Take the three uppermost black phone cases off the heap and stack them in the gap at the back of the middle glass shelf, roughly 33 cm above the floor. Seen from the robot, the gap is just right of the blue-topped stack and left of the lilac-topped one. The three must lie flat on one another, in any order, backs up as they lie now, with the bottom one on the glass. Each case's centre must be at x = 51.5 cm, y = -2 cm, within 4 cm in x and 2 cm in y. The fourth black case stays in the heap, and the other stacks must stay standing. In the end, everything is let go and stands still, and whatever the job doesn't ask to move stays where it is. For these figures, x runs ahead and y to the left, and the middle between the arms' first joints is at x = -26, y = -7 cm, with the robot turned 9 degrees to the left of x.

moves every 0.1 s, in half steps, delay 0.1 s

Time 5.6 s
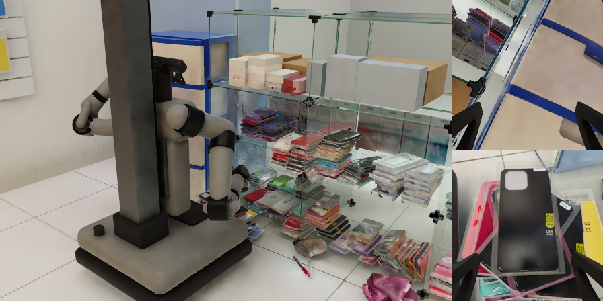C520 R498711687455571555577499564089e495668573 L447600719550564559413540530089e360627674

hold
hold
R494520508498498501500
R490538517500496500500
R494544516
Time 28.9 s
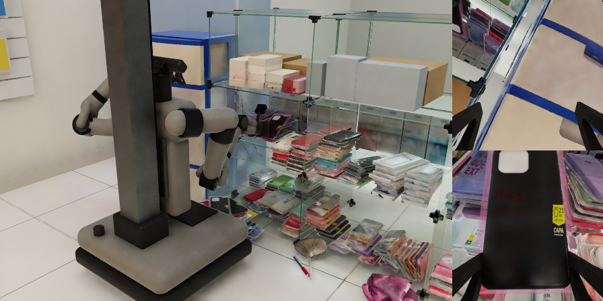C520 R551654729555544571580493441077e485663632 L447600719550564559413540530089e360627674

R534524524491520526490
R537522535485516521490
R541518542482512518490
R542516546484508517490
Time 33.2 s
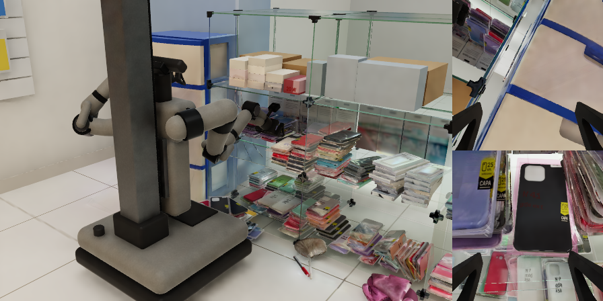C520 R557659741551562560576499435084e489648650 L447600719550564559413540530089e360627674

R432520480506466486505
R429514478508470483500
R448512484505478488500
R447512482505480488500
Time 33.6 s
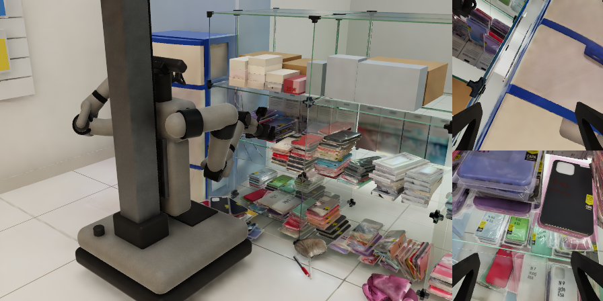C520 R544662738544554572587493452088e489661635 L447600719550564559413540530089e360627674

R440504480506478486500
R432504482506478486500
R439512476504480486500
R434506473506478486500
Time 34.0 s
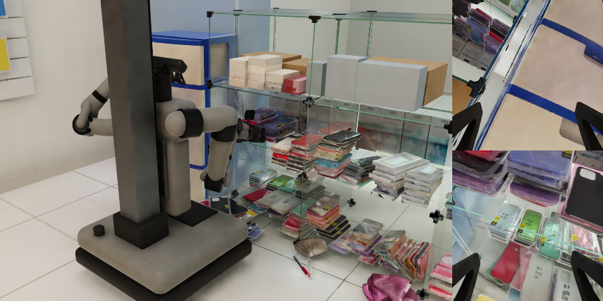C520 R533662734539547579592486464088e490666624 L447600719550564559413540530089e360627674

R432504474506478486500
R437506470506480484500
R435504469506480486500
R434506465506480486500
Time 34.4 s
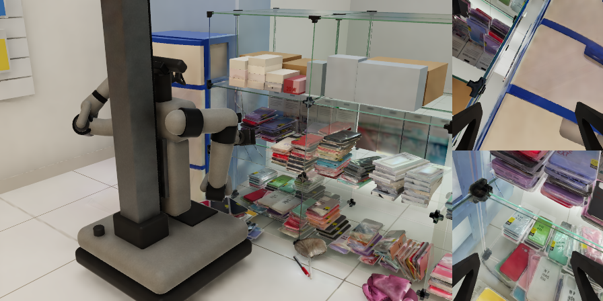C520 R519662729531539587595478477088e491670612 L447600719550564559413540530089e360627674

R460506476504488491500
R459506474502488491500
R449502469506484490500
R433502461507478490500
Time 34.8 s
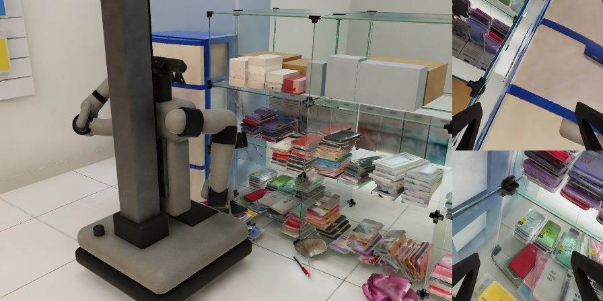C520 R509663724523535591595473486088e492671602 L447600719550564559413540530089e360627674

R460512470502488491500
R462510469502488493500
R456508463505484495500
R441518452503480495500
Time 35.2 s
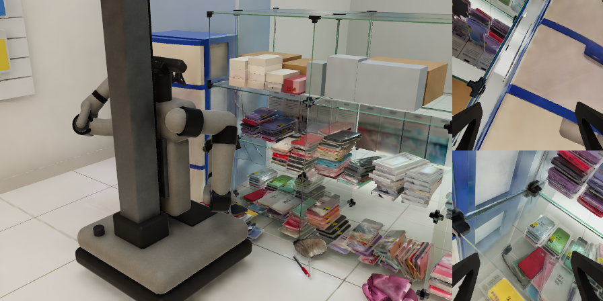C520 R499665718514531594595468496088e494670593 L447600719550564559413540530089e360627674

R463520465498486494500
R474528468496490499500e521486465
R479538462492490502500e521484459
R475552455489488505500
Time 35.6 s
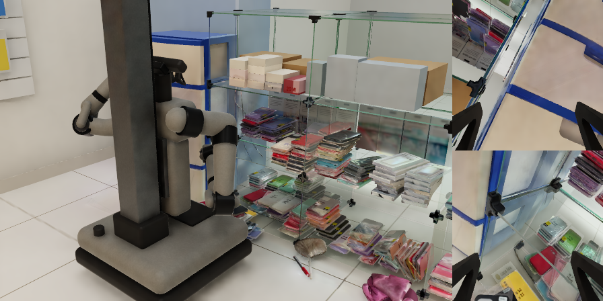C520 R491671710505533594594467506088e497668582 L447600719550564559413540530089e360627674

R482532472495492504500
R493540477491496507500
R503554474488498510500
R501570468483498513500e507490475
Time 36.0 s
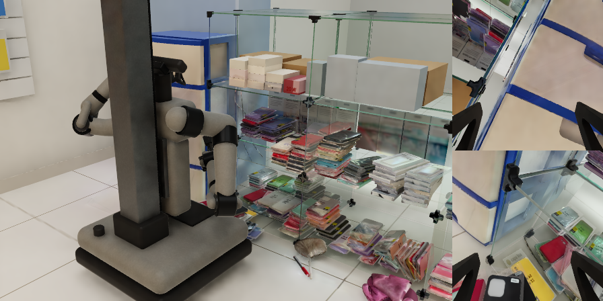C520 R489678705502538593595470510088e499666577 L447600719550564559413540530089e360627674

R493548477488498510500e513490486
R502550477488500508500
R511554474486504508500
R511570466480506512500
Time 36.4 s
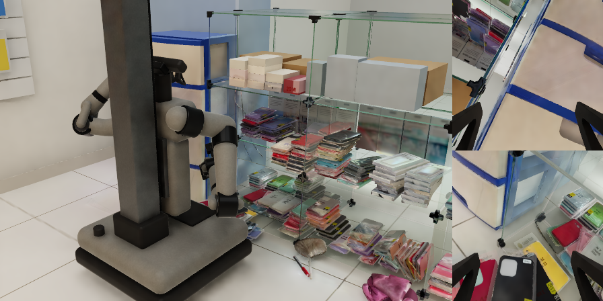C520 R490688700499546589597478513088e500665574 L447600719550564559413540530089e360627674

R499552473486502510500
R503550472486504508500
R505558465482504511500e505494488
R504572457479506512500e504494486
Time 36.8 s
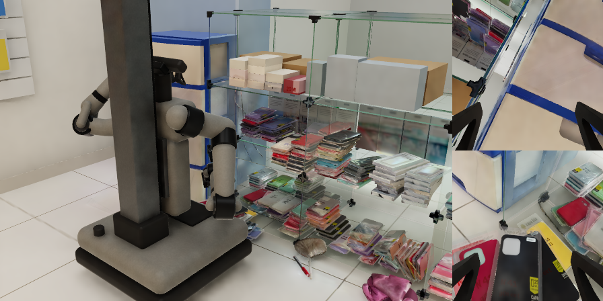C520 R491699695499554584598486511088e498665571 L447600719550564559413540530089e360627674

R506550469485504506500
R504540472486506508500
R503542468484506511500
R503544466484506509500
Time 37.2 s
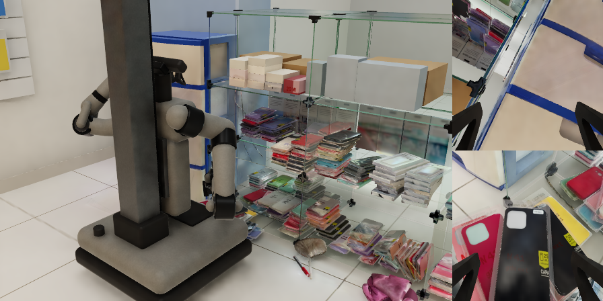C520 R492710688498564577600494508088e498664569 L447600719550564559413540530089e360627674

R500538471488504508500
R500530477490504507500
R499528484493502504500
R497524490
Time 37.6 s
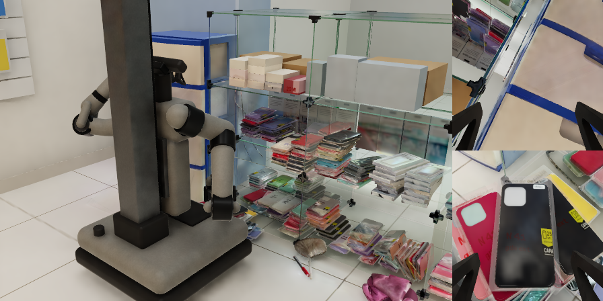C520 R493716684497569572600498505088e496664567 L447600719550564559413540530089e360627674

R498520494
R499516498
R502516499498500501500e507500504
R501516498e507500504
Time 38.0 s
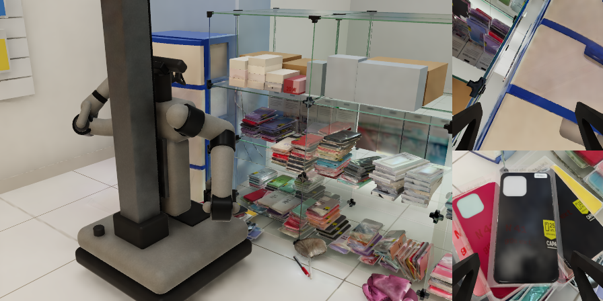C520 R492719683497570571600499505088e496664567 L447600719550564559413540530089e360627674

R502512499
R501506502
hold
hold
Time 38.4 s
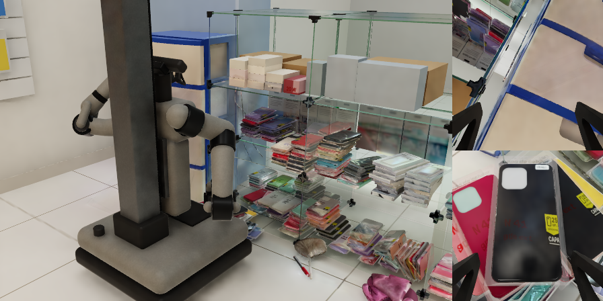C520 R493722682497571571600499505088e496664567 L447600719550564559413540530089e360627674

hold
R501512504
R503524503501502502500
R501532502
R502528506
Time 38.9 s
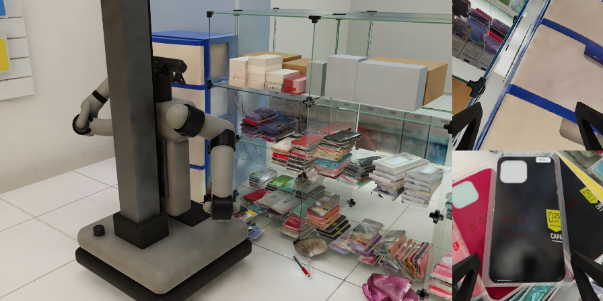C520 R493725682497571570600499505088e496665568 L447600719550564559413540530089e360627674

R499526502
R501520502
R500510500500498500465
R500504500500498500465
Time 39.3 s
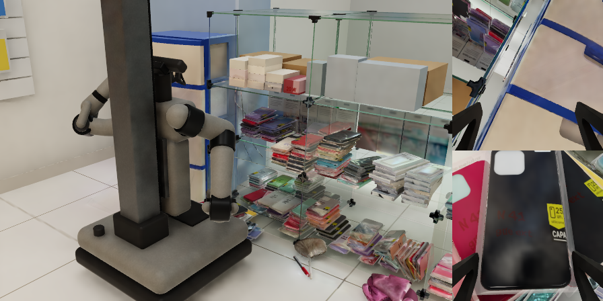C520 R493729682497571571600500504084e495666569 L447600719550564559413540530089e360627674

R501500502500498500475
R498500501500498500477
R498500501500498500477
R498500501500498500477
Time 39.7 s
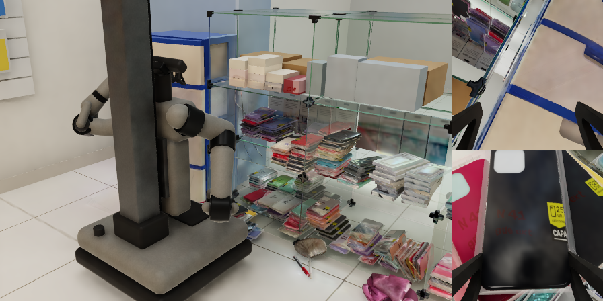C520 R493730682497571571600500504077e495666569 L447600719550564559413540530089e360627674

R501486502
R503472503
R502450508511500501490
R501434510521500500490
